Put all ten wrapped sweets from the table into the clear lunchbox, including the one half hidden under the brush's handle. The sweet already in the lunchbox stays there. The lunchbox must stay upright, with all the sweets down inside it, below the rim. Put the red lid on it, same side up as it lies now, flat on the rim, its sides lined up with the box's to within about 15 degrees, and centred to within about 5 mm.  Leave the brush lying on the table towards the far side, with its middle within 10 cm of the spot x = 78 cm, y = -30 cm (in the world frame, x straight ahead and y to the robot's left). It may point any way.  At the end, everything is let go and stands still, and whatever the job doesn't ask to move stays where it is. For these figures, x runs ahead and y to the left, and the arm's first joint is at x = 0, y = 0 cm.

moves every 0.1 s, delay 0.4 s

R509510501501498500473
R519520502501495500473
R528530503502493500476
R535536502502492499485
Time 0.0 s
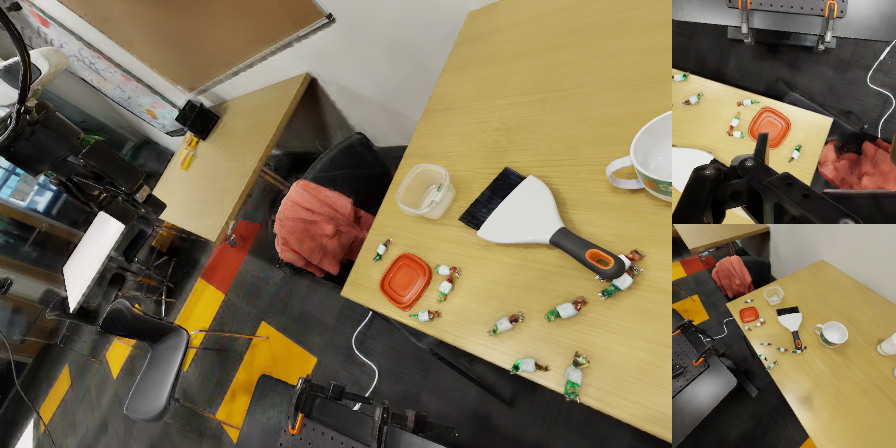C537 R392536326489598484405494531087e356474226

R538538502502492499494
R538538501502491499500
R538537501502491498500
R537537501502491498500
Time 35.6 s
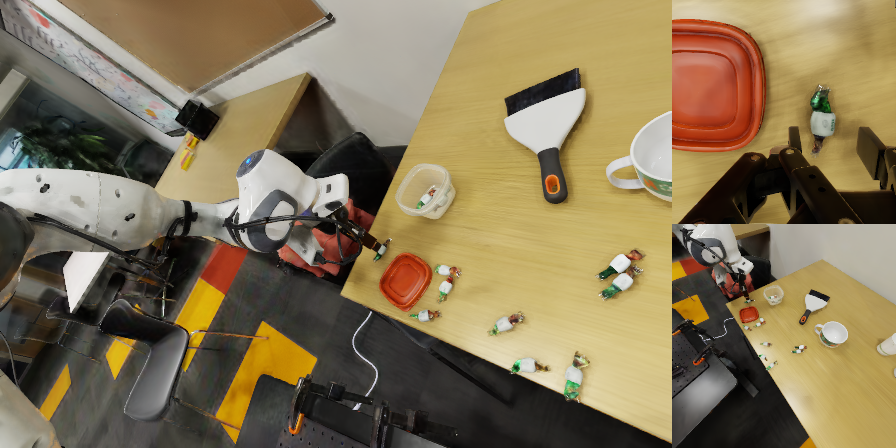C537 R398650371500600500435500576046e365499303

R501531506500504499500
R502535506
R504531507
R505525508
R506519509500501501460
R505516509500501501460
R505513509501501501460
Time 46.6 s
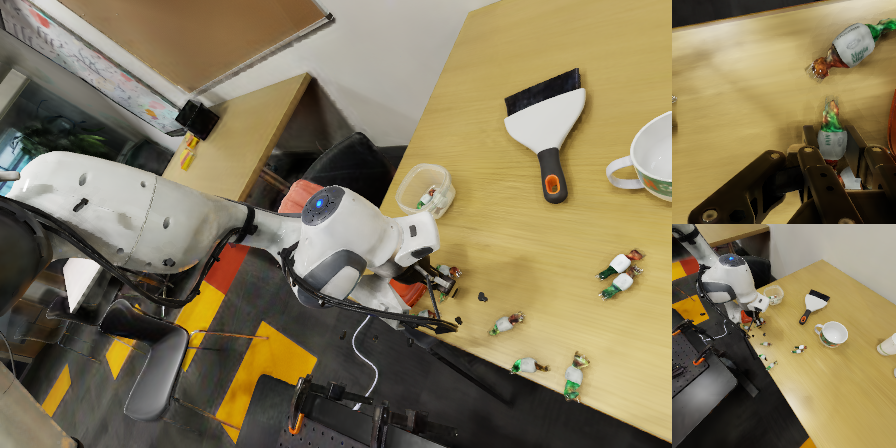C537 R434660334501600500430500571019e389499296

R496458507
R495449512
R493449520
R492453524
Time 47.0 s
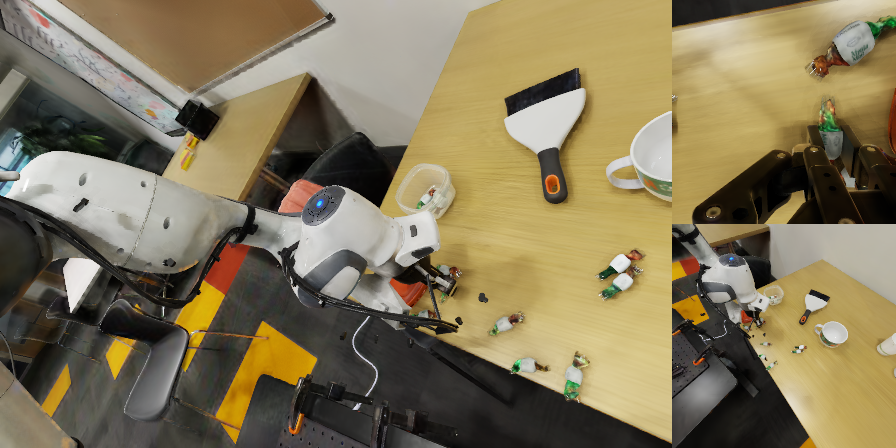C537 R434660334501600501430500572019e388498295

R493460529
R496467532
R498472535497501500490
R500476536497502500490
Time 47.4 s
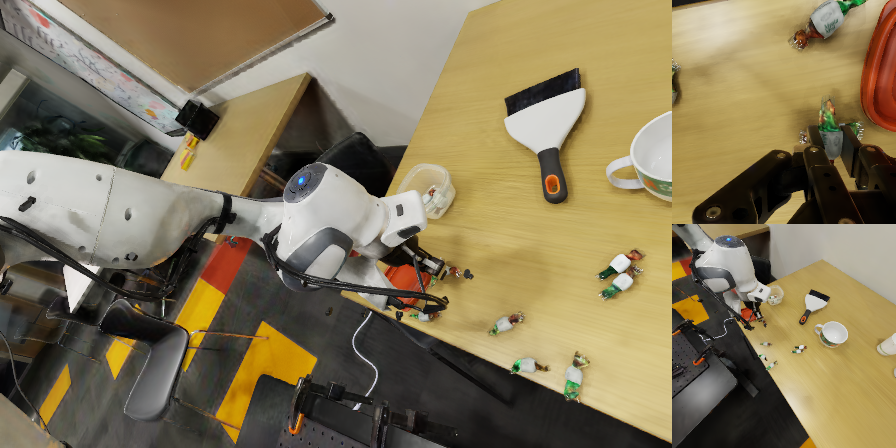C537 R434648340500600502430499572019e384493292

R501478538496502500490
R502480538496501499490
R504482539496501499490
R505485540495501499490
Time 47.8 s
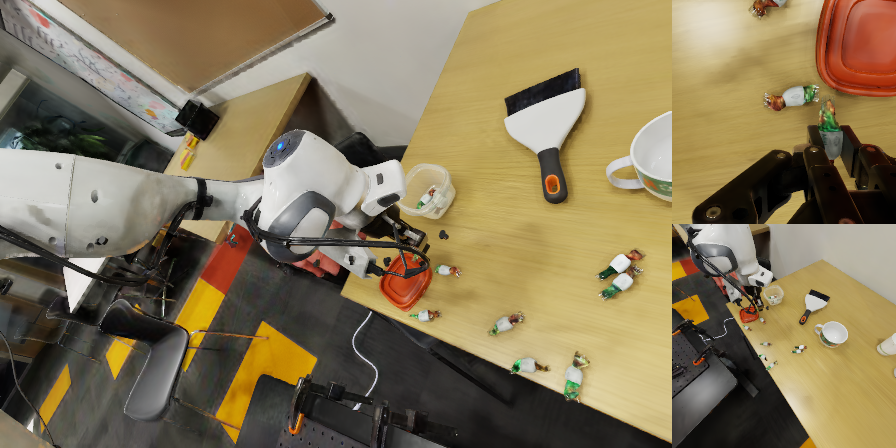C537 R433640350500600503430498572019e380491290

R506487540495501499490
R506488541495501498490
R506493542495501498490
R506497543495502498490
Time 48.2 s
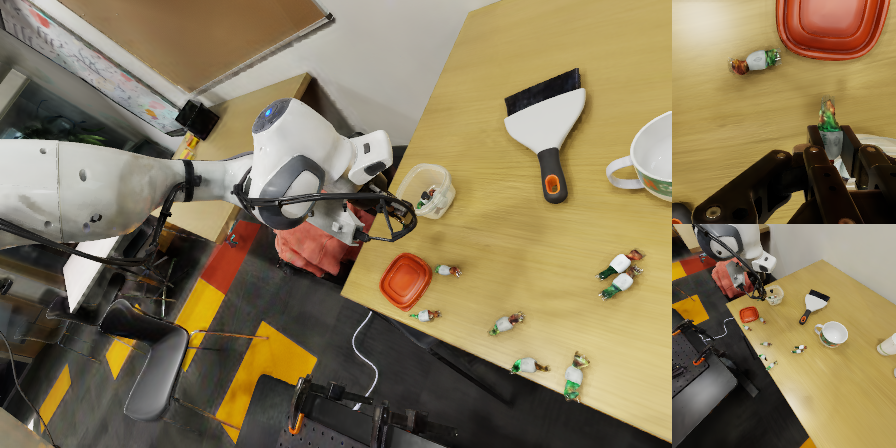C537 R432634363499600504431496572019e379491292

R505509540495502498490
R505519538495501498490
R504531529495501498490
R504536521495501498490
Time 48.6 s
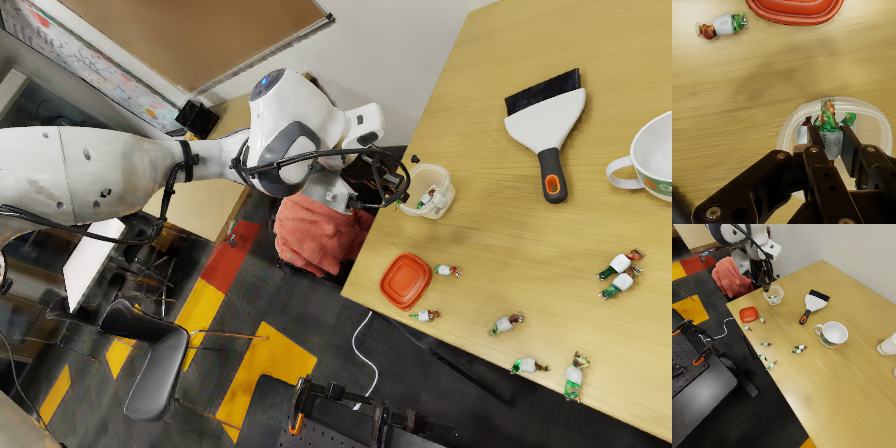C537 R433630377498600504431496572019e379496297

R504532513495502498490
R504528508496502499490
R504522506498502499490
R503518505
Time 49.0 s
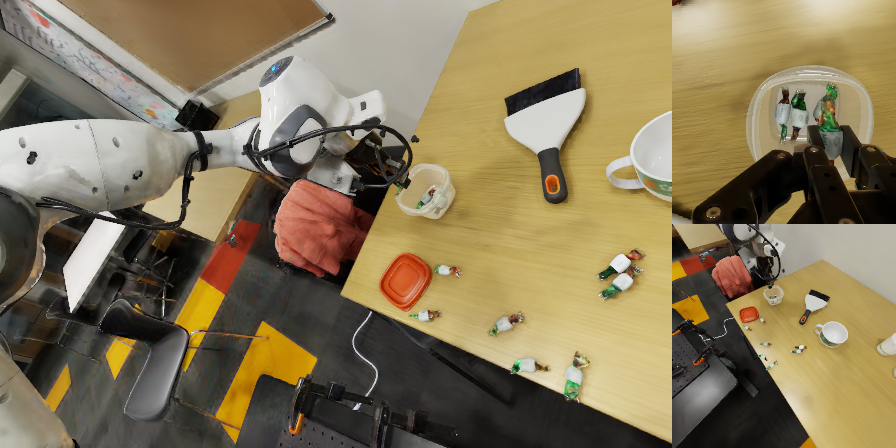C537 R433636386499600503431497572019e380503303

R503515504
R502512504
R501511504
R501510504
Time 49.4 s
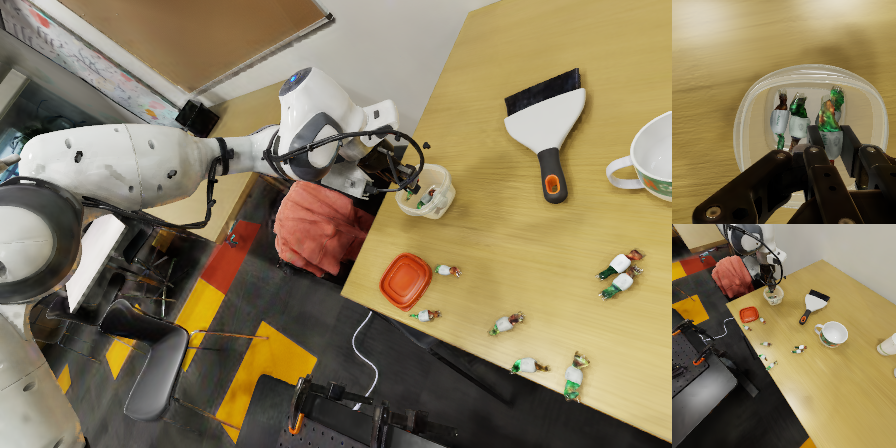C537 R434644387499600500431499572019e381509307

R501510504
R501510504
R501507504
R501504504
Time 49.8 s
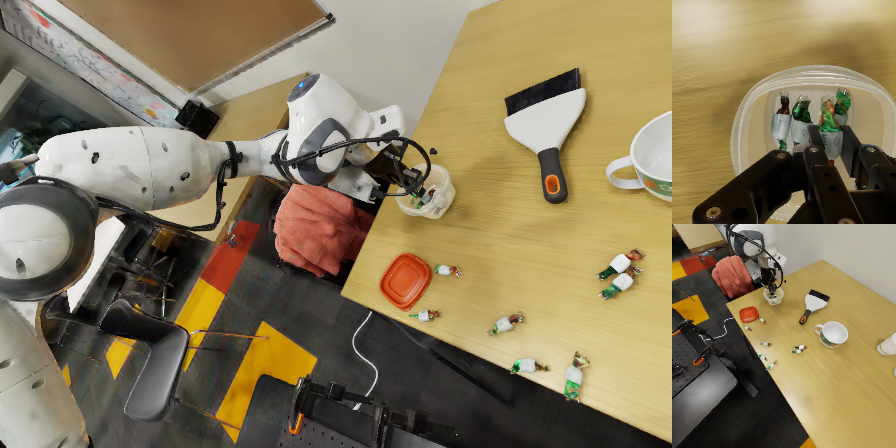C537 R434648387499600500431499572019e382512309

R501501504
R500500504
R500500503
hold
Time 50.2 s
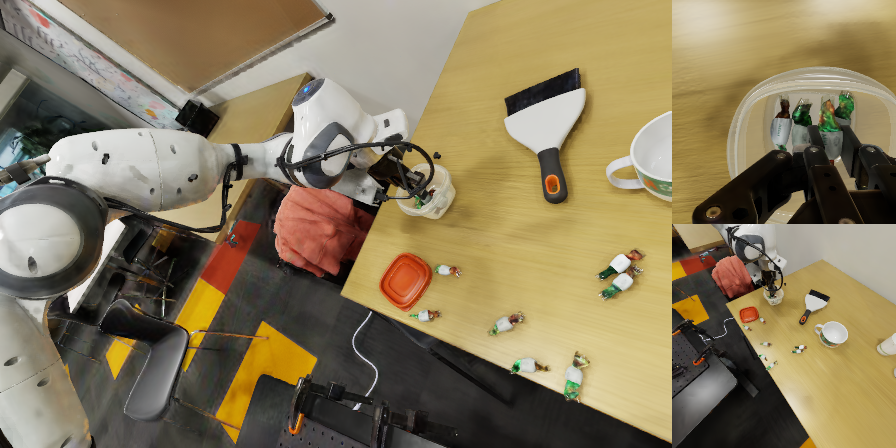C537 R434650387499600500431499572019e382513309

hold
hold
hold
R499499498
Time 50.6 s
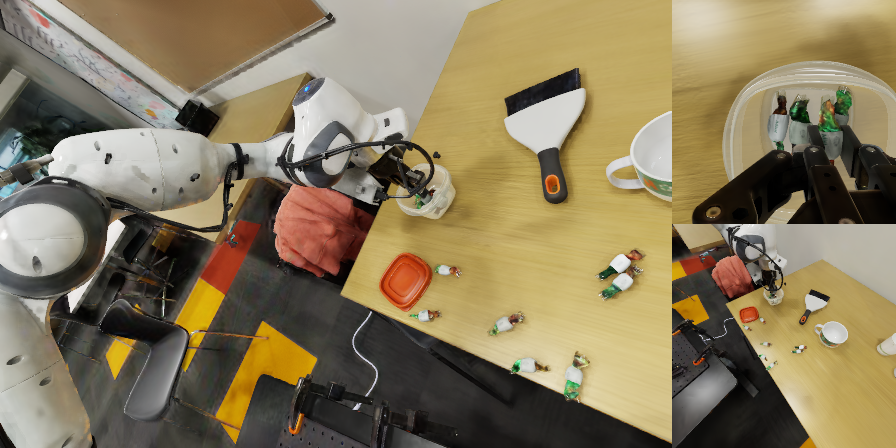C537 R434650389500600501432499573019e382514310

R499499498
R499499498
R499499498
R500499498
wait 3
R500498499499500500514
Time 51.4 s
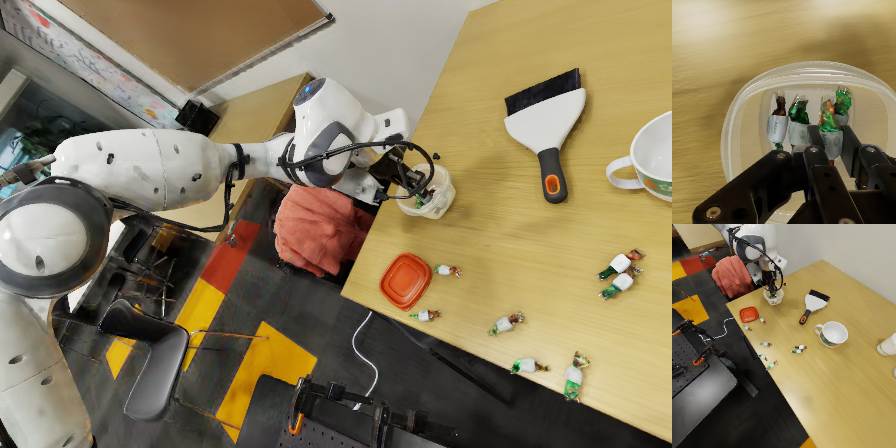C537 R434650388500600500432499573019e382514310

R500497499499500500511
R501484499500501500512
R501471498500502499505
R501462488500510499516
R499456478500517500516
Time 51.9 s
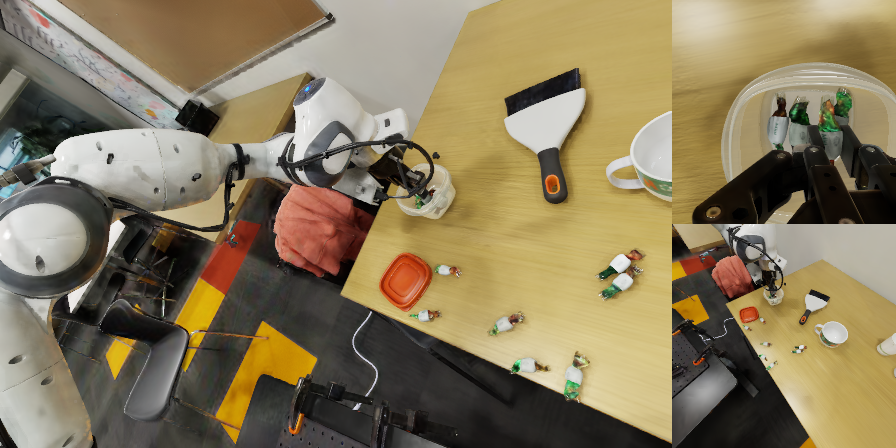C537 R434650388499600500432500573025e382513310

R497462463500523500516
R495469452500526501508
R494479445500528501500
R493485443501528502500
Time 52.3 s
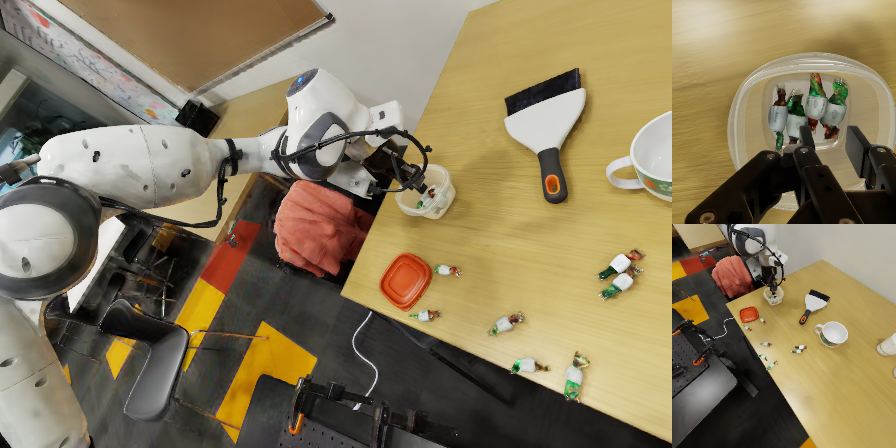C537 R436643388501600500437501578038e380510308

R492489444502528501500
R492492445503529501500
R492494446504529500500
R492495447504529500500
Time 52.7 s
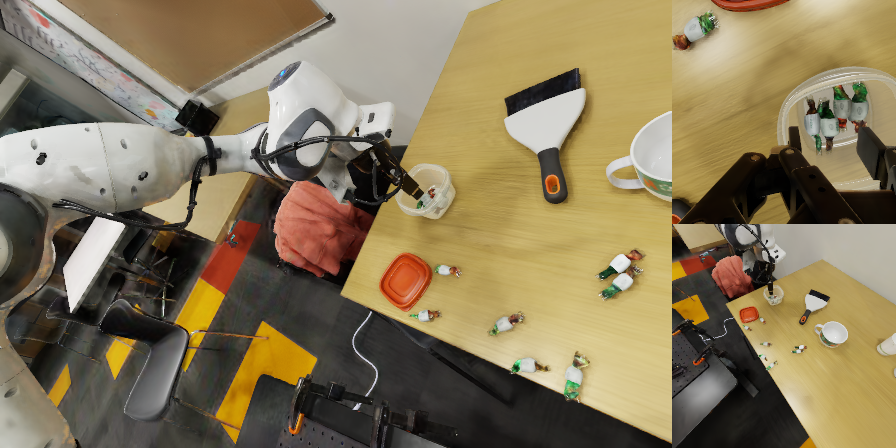C537 R437636376501600497460503591046e378501302

R493499448504529500500
R493502450504529500500
R494511456505529500500
R494516463505527500500
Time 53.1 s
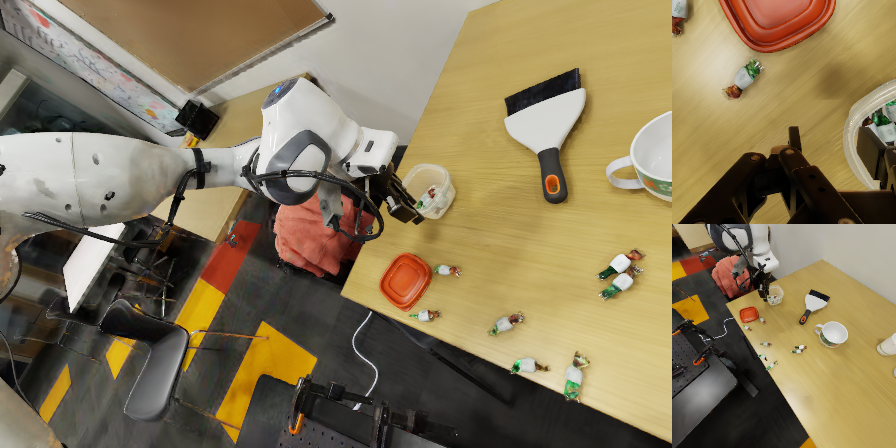C537 R437635363500600496483504598046e376496297

R495516473504521500500
R497517482504518499500
R500517491503516499500
R501518496503514499500
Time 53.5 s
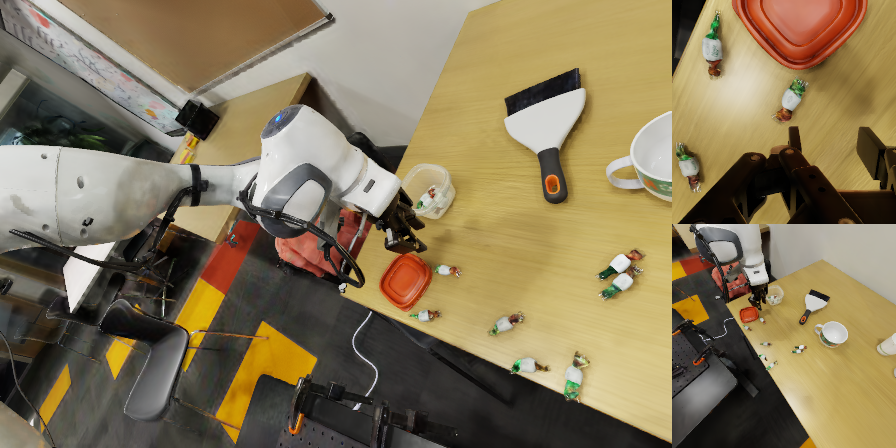C537 R436638349499600496511504599046e375492293

R502518498503512498500
R503517499503510498500
R504515500503509498500
R504513500503508499500
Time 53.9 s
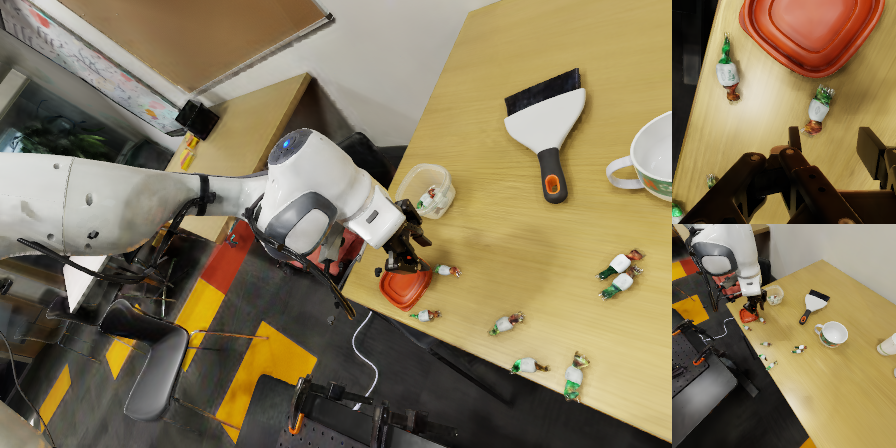C537 R434643343498600497530503595046e375492294

R505512501503508499500
R505512502503508499500
R506510503503507499500
R506508504503505499500
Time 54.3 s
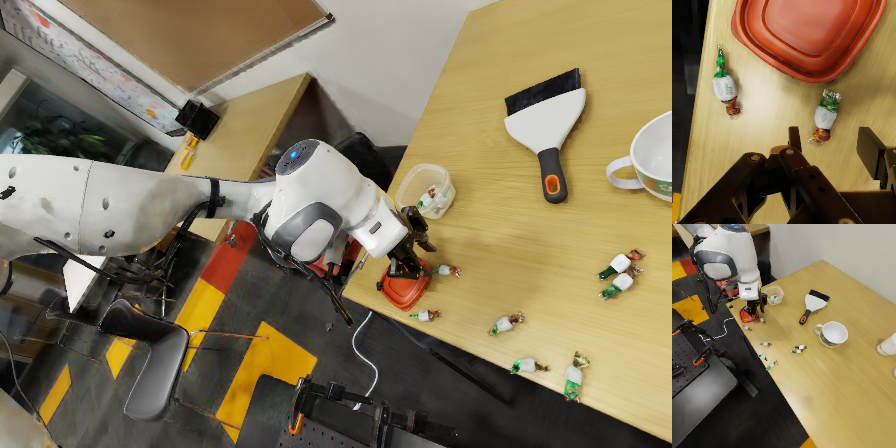C537 R434647342499600497537503593046e375495297

R506505504503503498500
R506504504503503498500
R505503504503502499500
R505503503503502499500
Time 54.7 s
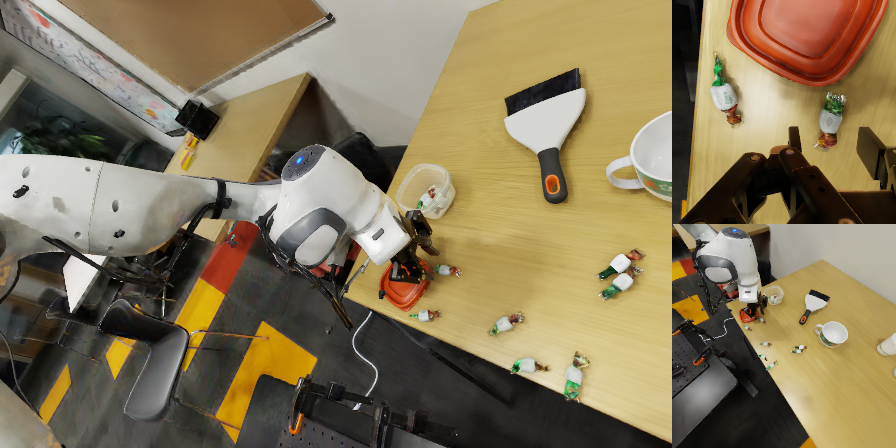C537 R433649341498600497541503591046e375496298

R505502502
R504502501
R502501500
hold
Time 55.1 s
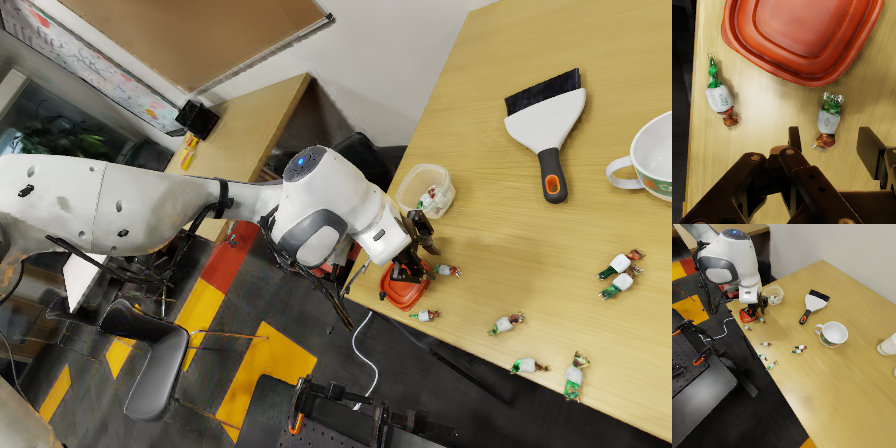C537 R434650342499600498543502590046e376497298

hold
hold
hold
hold
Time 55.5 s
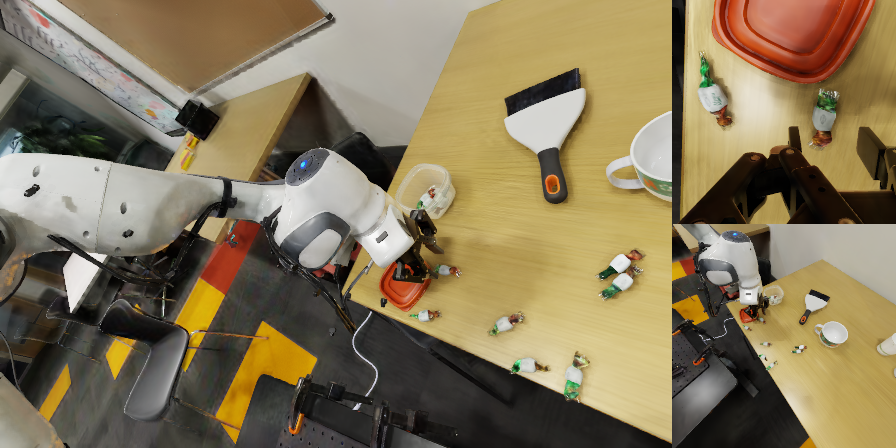C537 R435650342500600500544501590046e376497298

hold
R500511502500503500500
R501523505500505500500
R502529504500504500500
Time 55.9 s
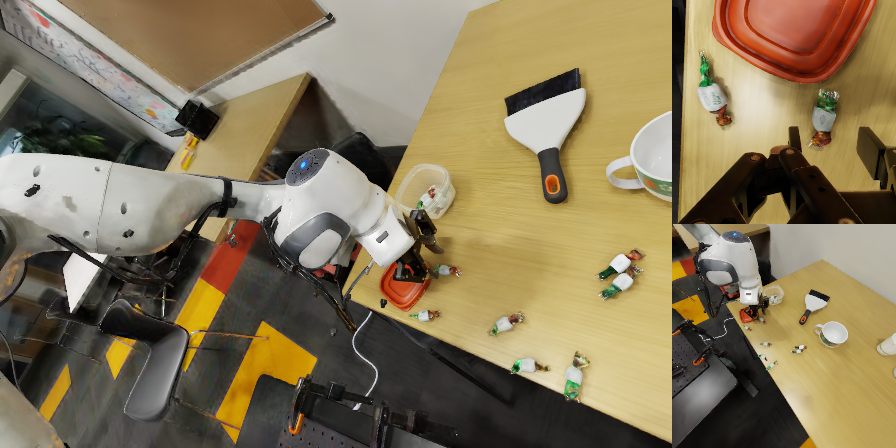C537 R435650342500600500543500590046e377497299

R503530503
R504525501
R503518501
R503512502500501499460
R502508502500500499460
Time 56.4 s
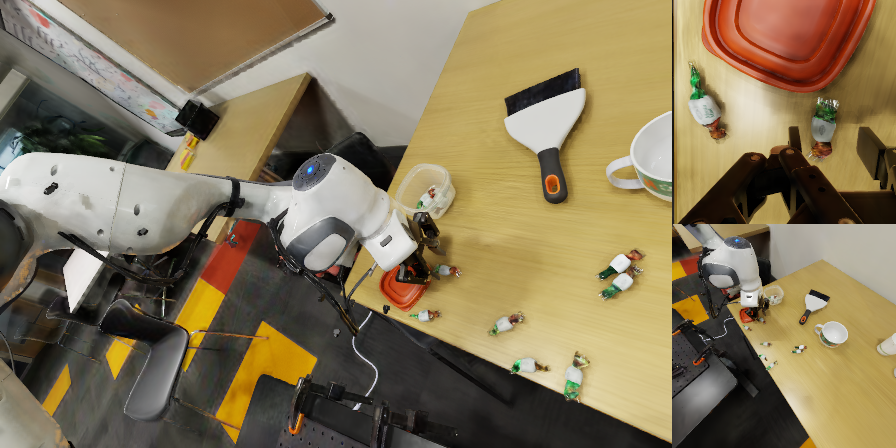C537 R434656343499600500546500589046e378500301

R501505502500500500460
R501504501500500500466
R499501499500500500475e500501501
R499502499500500500483
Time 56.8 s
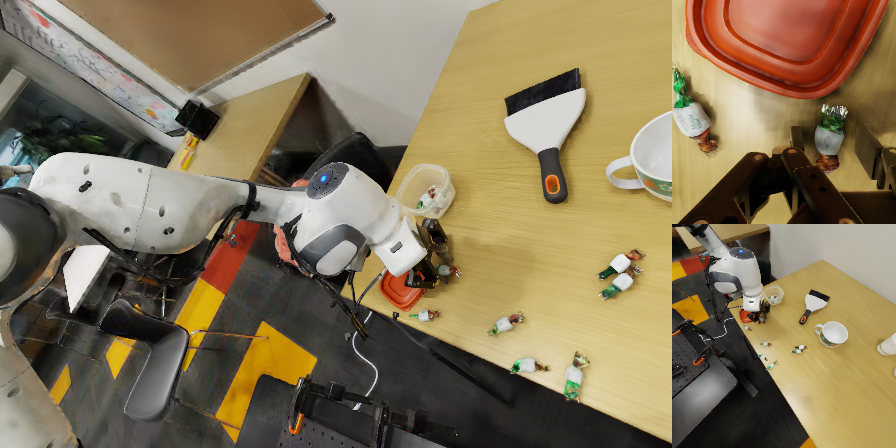C537 R435661343500600500547500588034e380504304

R498484498499497500483
R498466497499493500483
R498454503499486500490
R495445507499479501490
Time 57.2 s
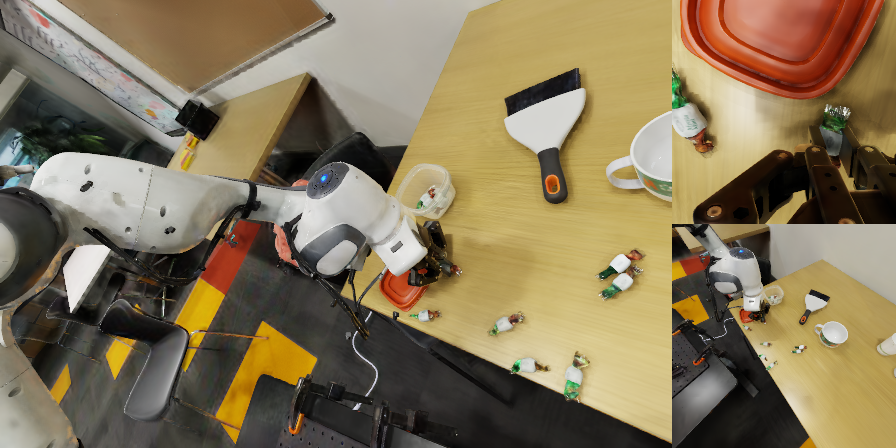C537 R435660344500600500547500588017e379504304

R493447513499475502490
R493451516498473502490
R494458520497473502490
R497464525497472501490
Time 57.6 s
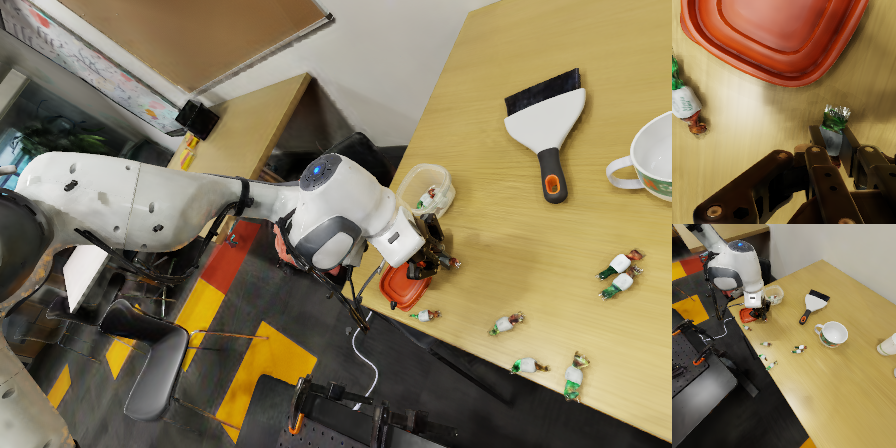C537 R437653347502600501538498593017e378500301

R499469530497472501490
R501473532497472500490
R502475534497472500490
R502477536496472500490
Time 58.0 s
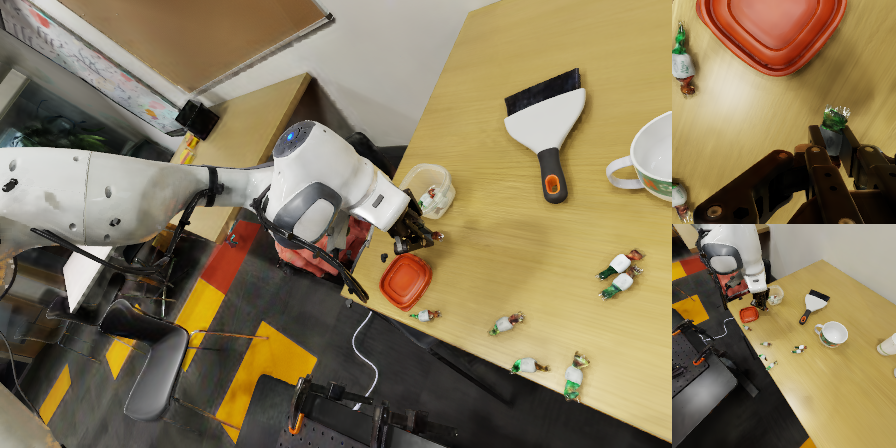C537 R436641355500600502512498599017e376495297

R503483538496472500490
R506488539496472500490
R508503537496472499490
R510515536496472499490
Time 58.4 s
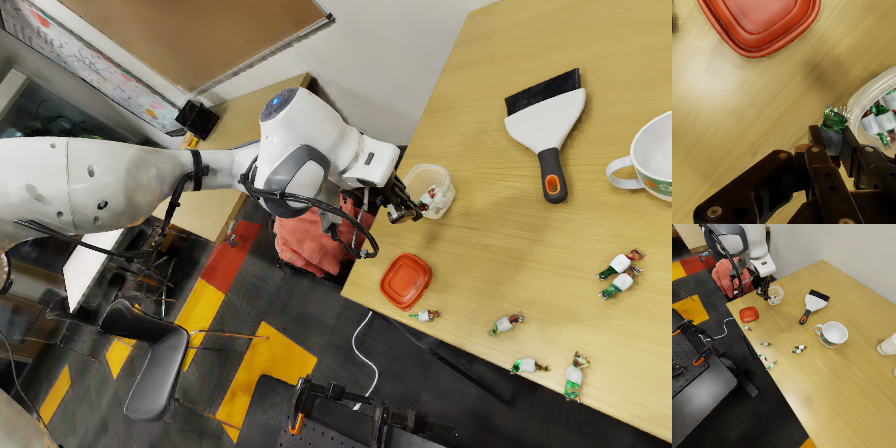C537 R437633367500600503484497599017e376495296

R509530526495473498490
R508537518495475498490
R507535509495480498490
R506531504496485498490
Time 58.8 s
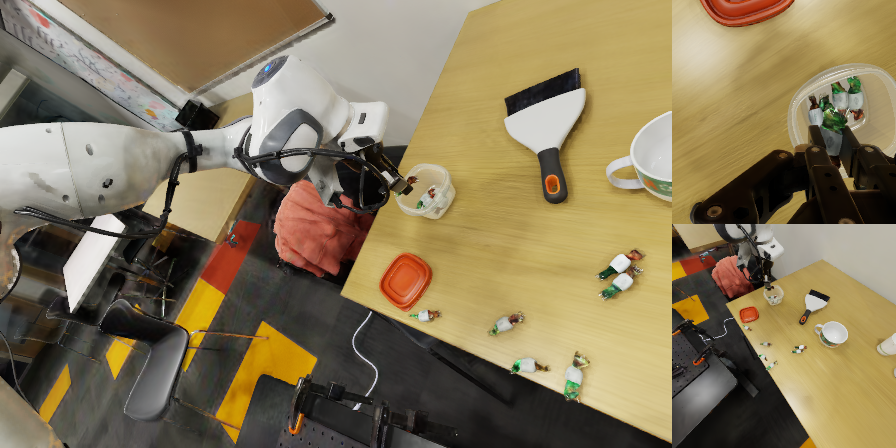C537 R437629379499600504457496590017e378498299

R506525502497489498490
R506520501498491498490
R505517500498493498490
R505514500498494498490
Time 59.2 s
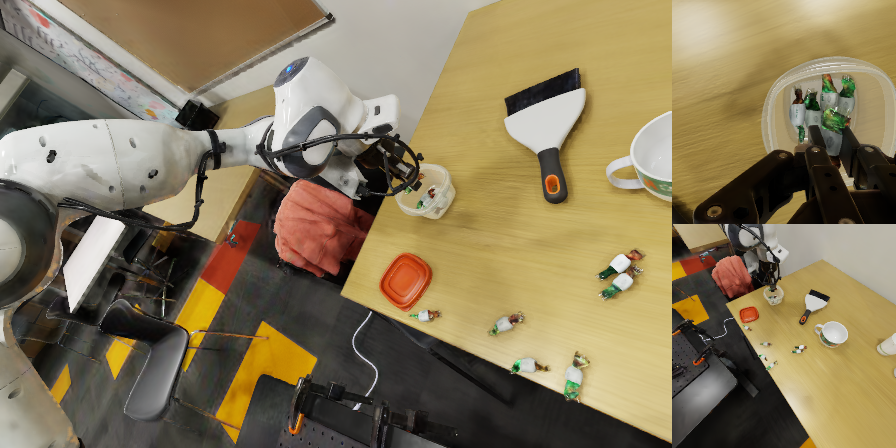C537 R438639384498600502439498580017e381505304

R504513499498496498490
R504512499498497498490
R504512499498498498490
R504512499498499498490
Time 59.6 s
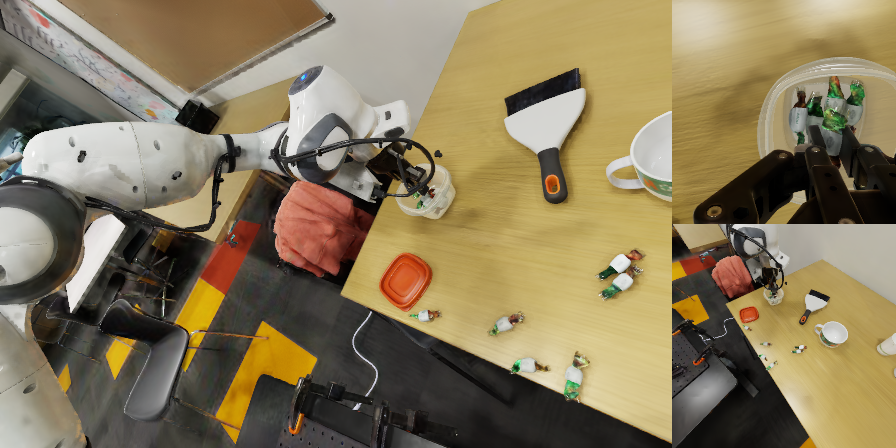C537 R438645384498600502434498575017e383509307

R504510499498499498490
R503507499498499498490
R503504499498499498490
R503502499
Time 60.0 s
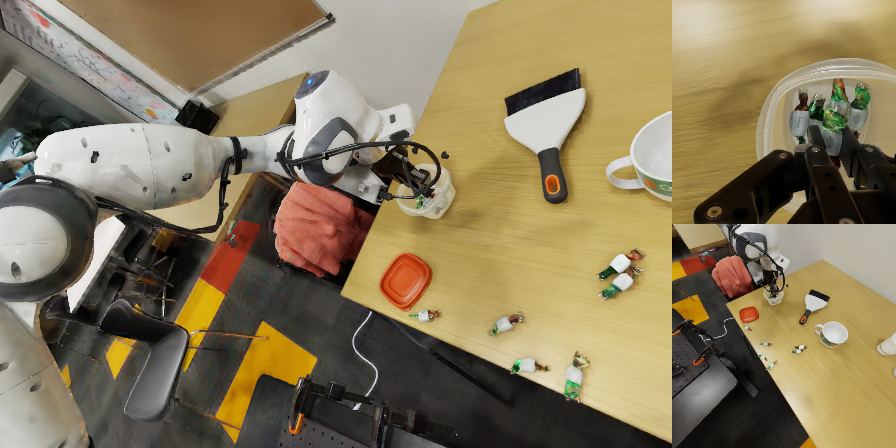C537 R438647385498600501433498574017e384511308

R503502499
R503502498
R502502498
R502502498
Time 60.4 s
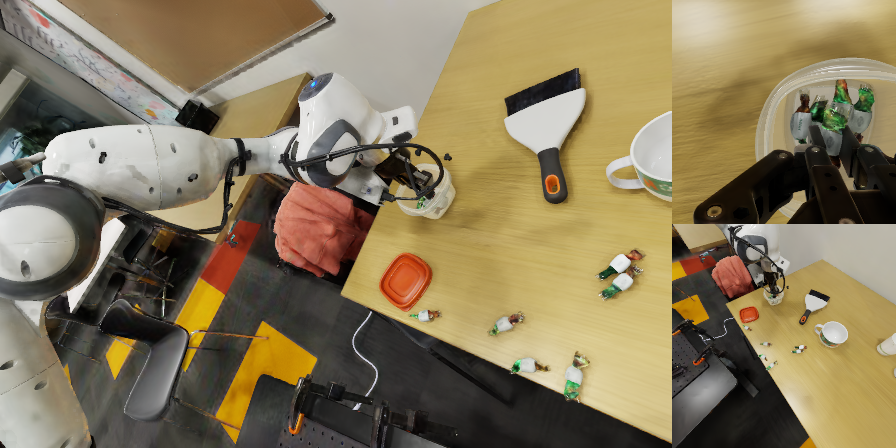C537 R438649385498600501433498574017e384512308

hold
hold
hold
hold
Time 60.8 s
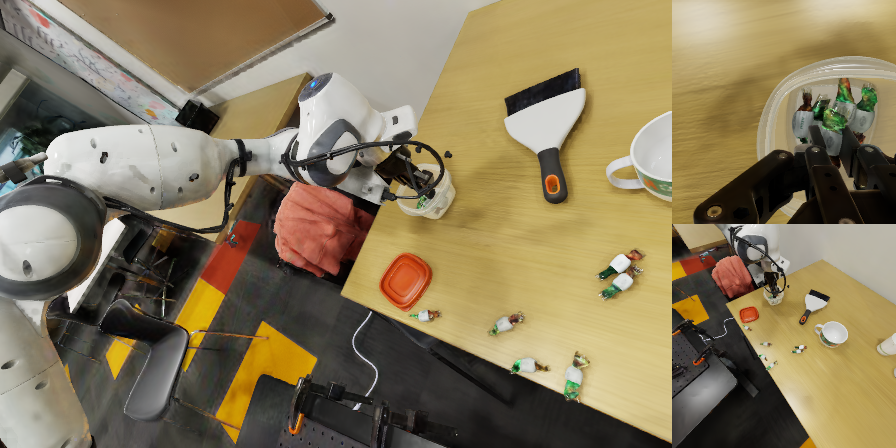C537 R439649384499600500432500573017e384512308

hold
R499499500500500500514
R499498499500500500511
R499485499500500500511
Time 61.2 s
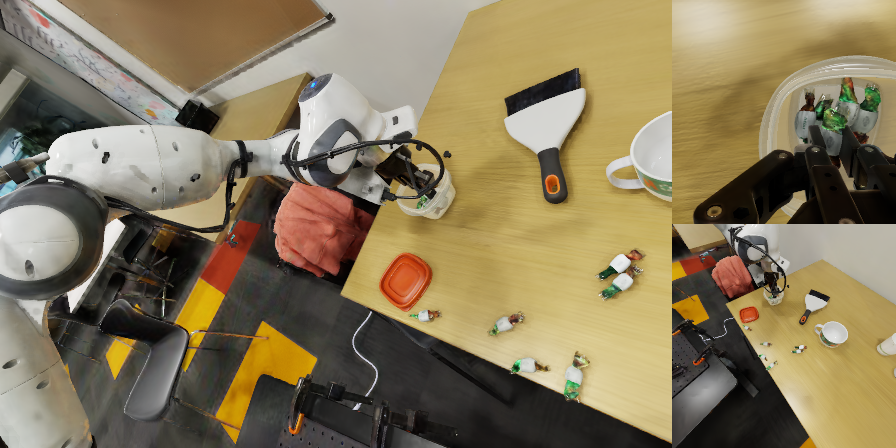C537 R439649384500600500432500574017e384513308

R499472499
R497460493500506500518
R495451486500511501518
R489455471499514501515
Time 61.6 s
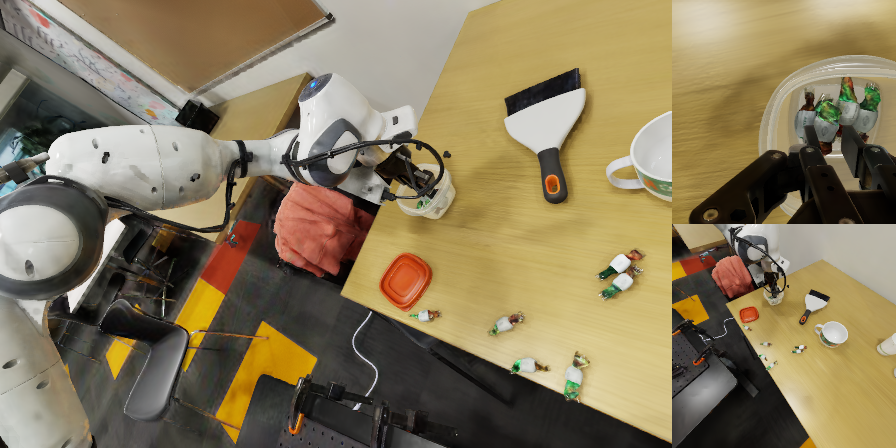C537 R439649384500600500433500574026e384512308

R483462458498516501506
R477477448498516501500
R475488442498517501500
R475497442500517501500
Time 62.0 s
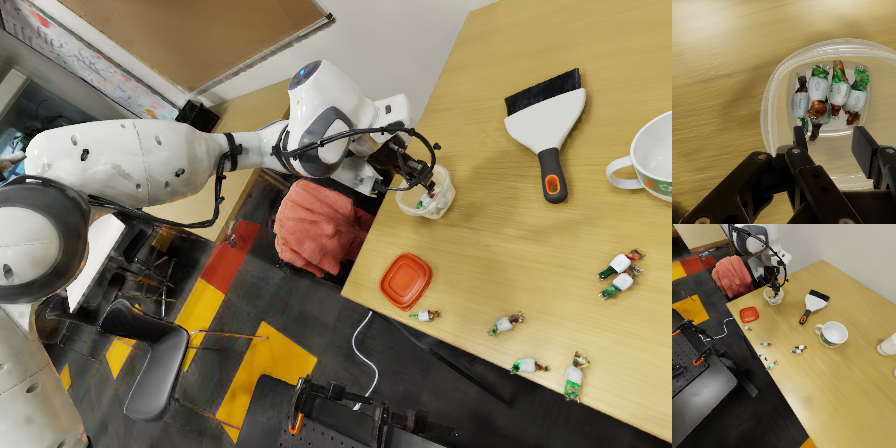C537 R441639385501600501439500579046e383507305

R476502443501517500500
R477504444501517500500
R477504446502518501500
R476504447502518501500
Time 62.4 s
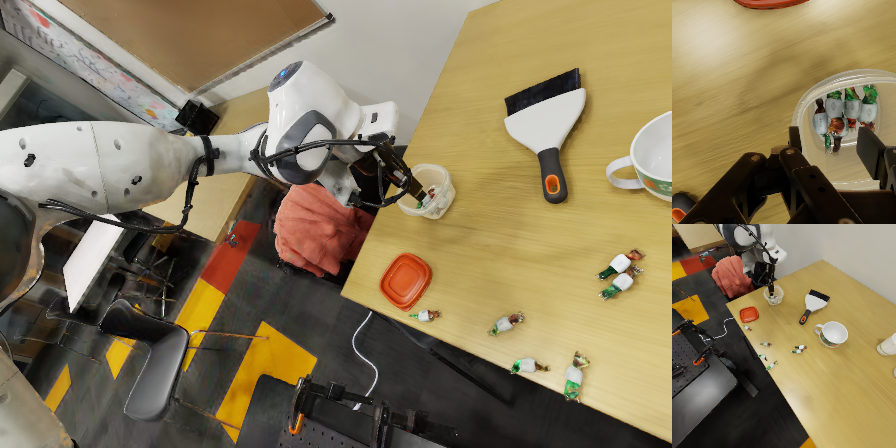C537 R437636373501600499453501588046e379499300

R477504448503519501500
R477503449503519501500
R478503449503519501500
R478503449503518501500
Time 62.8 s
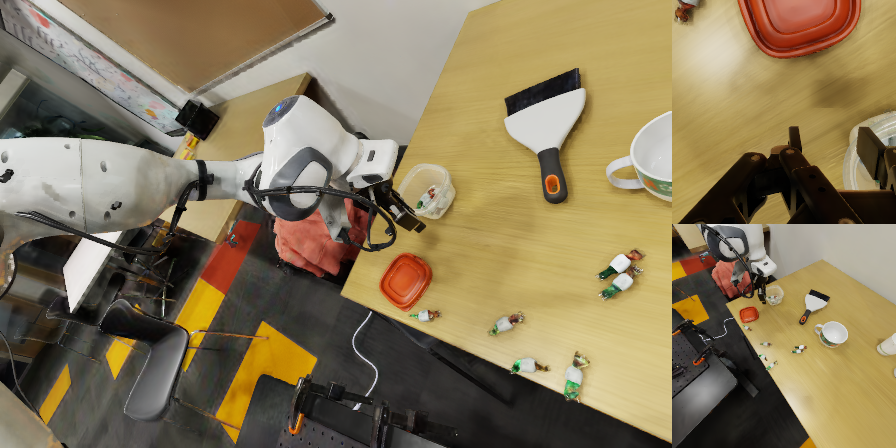C537 R433640359501600497467503594046e377495296

R479503450502518501500
R479503451502518501500
R481502455502517500500
R484500464503514500500
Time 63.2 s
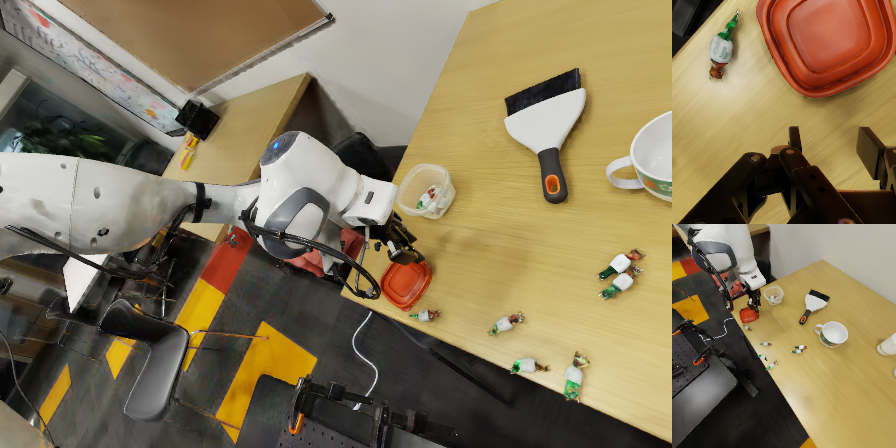C537 R429643348501600498482502598046e376492293

R485499469503512500500
R486498475503510500500
R487498478503509500500
R489497481503508501500
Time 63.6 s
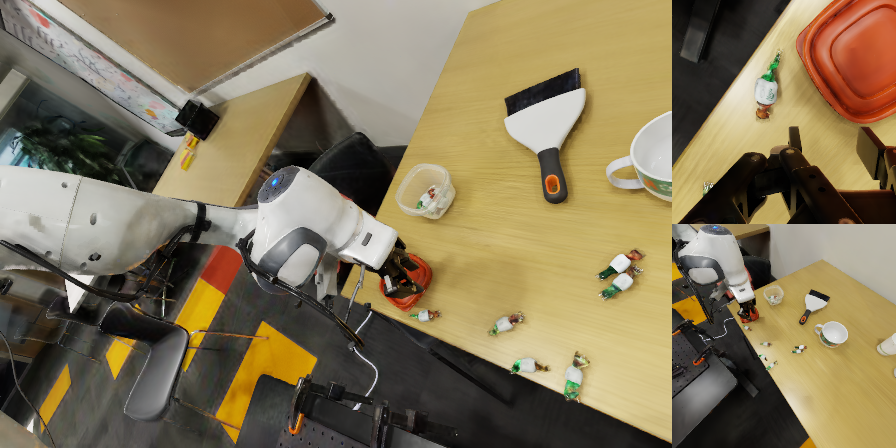C537 R425647335500600497498503600046e375490291

R491496484503507501500
R494495487503506501500
R495495489503506500500
R495497490503506500500
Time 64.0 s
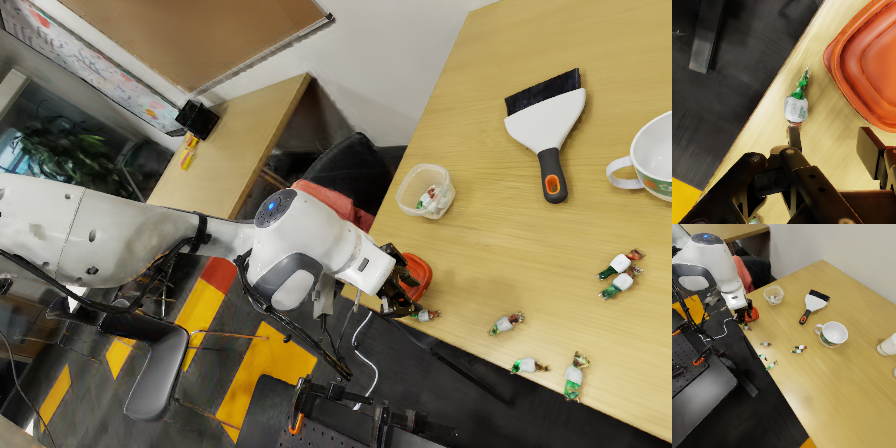C537 R422649329501600497506503600046e375489290

R494499489502506500500
R494500489502505500500
R496499491502504500500
R498498492502503500500
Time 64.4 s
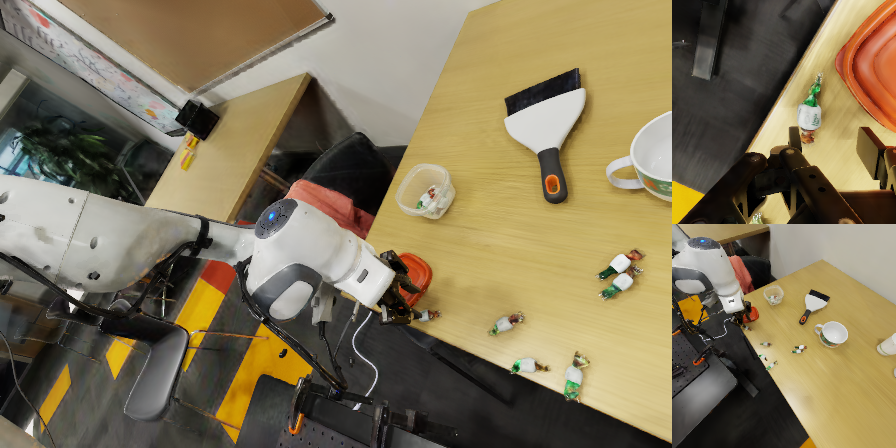C537 R421650326500600498511502599046e375489290

R499497493502503500500
R499496493
R499496494
R499496494
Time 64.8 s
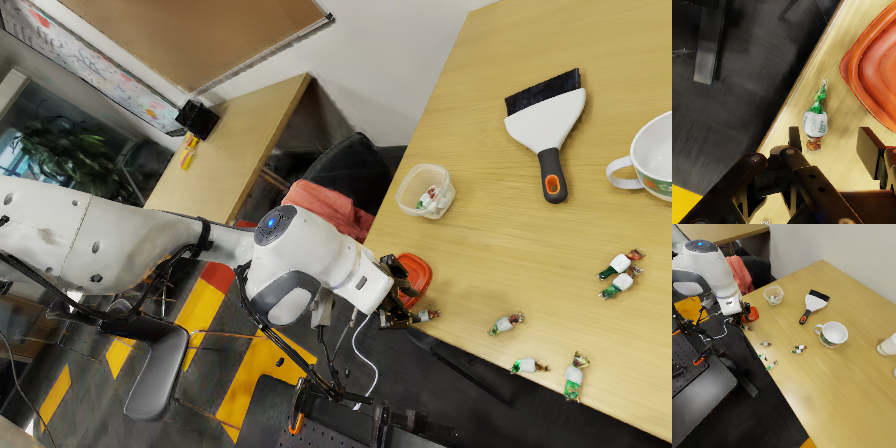C537 R420651325500600498514502599046e376489290

R498496495
R498496496
R499495498
R499496500
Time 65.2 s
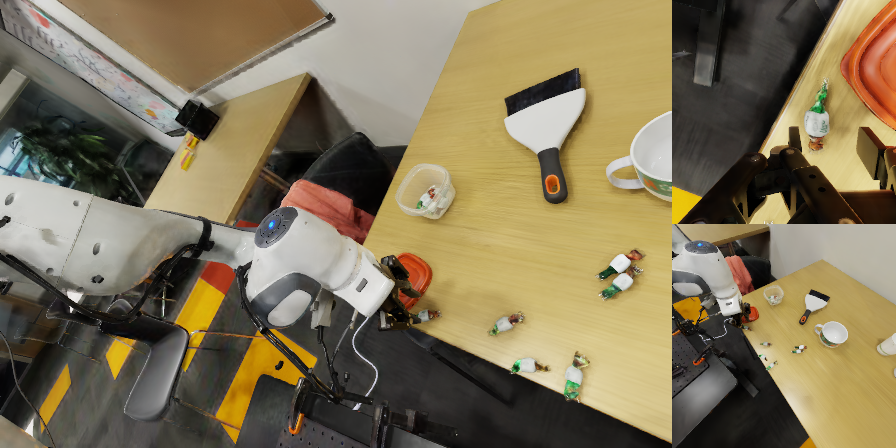C537 R420651324500600499516501599046e376489290

R500497500
hold
hold
hold
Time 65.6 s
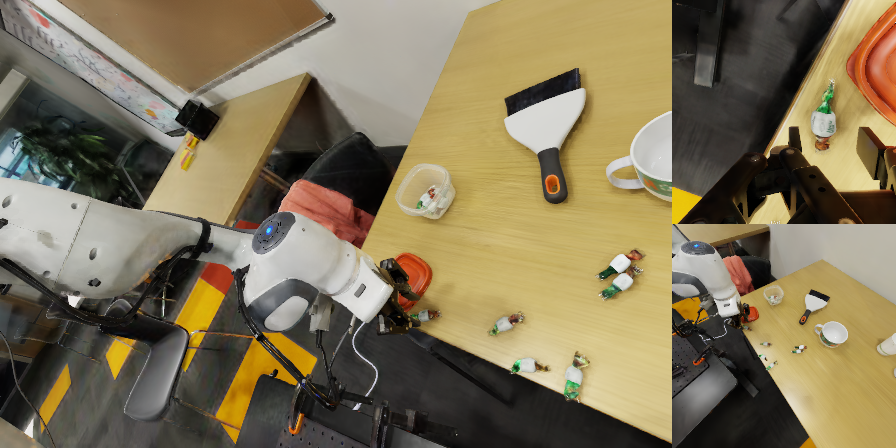C537 R420651323500600500516500599046e376489289

hold
hold
hold
hold
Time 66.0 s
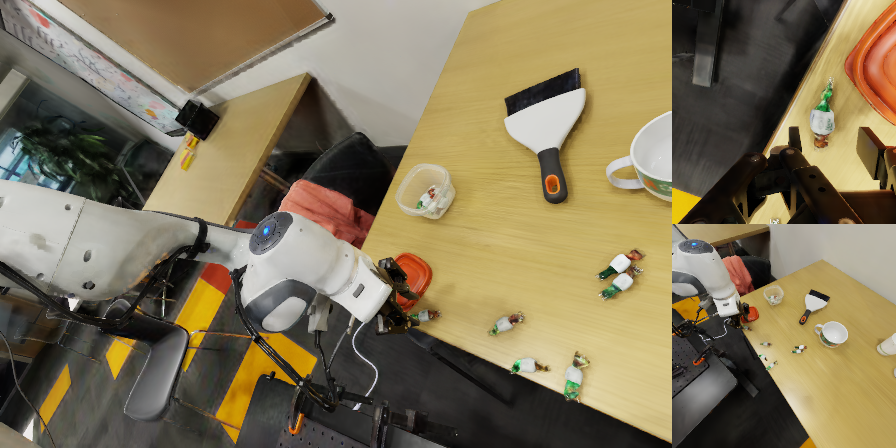C537 R420650323500600500516500599046e377489289

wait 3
R502514502499502500500
R503527504499504500500
R504533504499503500500
R507534504
R508529503
R508523504
R507517505500500499460
R506512505500500499460
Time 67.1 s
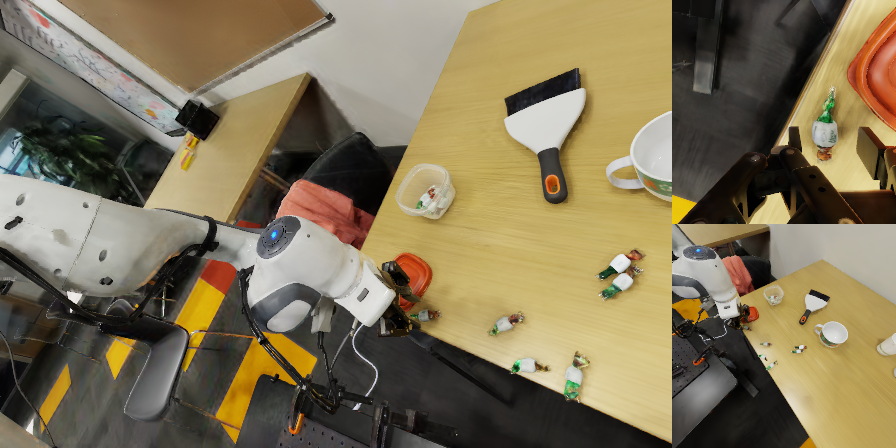C537 R419654323499600500519500598046e379491291

R505509505500500498460
R505508504500500498466
R504505503500500498475e502505505
R503505502500500499484
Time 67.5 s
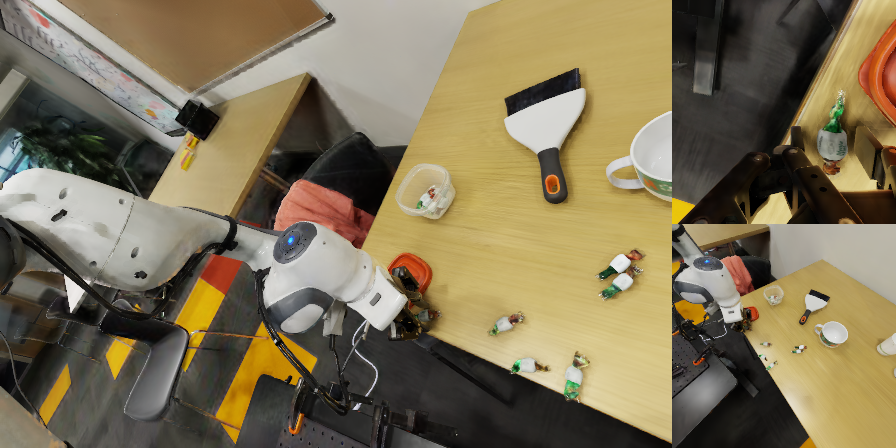C537 R419660323498600499519501598034e382495295

R503487503500498499485
R503468504500496499485
R505459514500492499490
R502454523500489500490
